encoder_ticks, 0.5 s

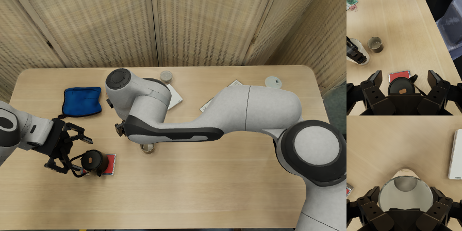R joints 154 -73 -104 -102 -75 107 -8, 526 106 66, -1 1 -100, 57 -82 -1, 85. L joints -2 -7 18 -143 -31 114 93, 390 248 190, -15 -55 -82, -97 26 0, 78. Camera 189 -30 880, 42 -1 -91, -5 -100 -1
3801,1221,864,883,1197,3266,1958,85,2022,1974,2249,422,1698,3346,3109,78

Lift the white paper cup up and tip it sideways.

3804,1224,862,882,1193,3264,1961,67,2022,1974,2249,422,1698,3347,3109,78
